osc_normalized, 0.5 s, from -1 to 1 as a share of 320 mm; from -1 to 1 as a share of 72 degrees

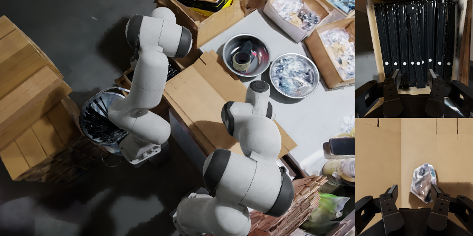R 418 -62 80, -3 -29 -96, -100 -3 4, 56. L 255 589 -86, -1 0 -100, -4 -100 0, 46. Camera -32 -59 1249, 16 21 -96, 79 -62 0

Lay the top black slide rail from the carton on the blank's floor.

[0.298, 0.099, 0.037, 0.200, 0.157, -0.027, -0.20, 0.000, 0.000, 0.000, 0.000, 0.000, 0.000, -0.08]
